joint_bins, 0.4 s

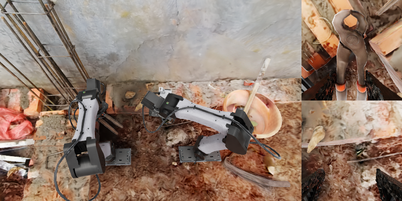R joints 58 76 58 -58 24 62, 197 -42 129, 45 -3 -89, -12 -99 -3, 80. L joints 7 66 48 -63 -10 -47, 198 284 100, 14 19 -97, 81 -58 0, 46. Camera -177 32 948, 46 -2 -89, -4 -100 0

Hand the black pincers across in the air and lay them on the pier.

127 157 153 119 126 151 215 178 132 132 134 138 169 0
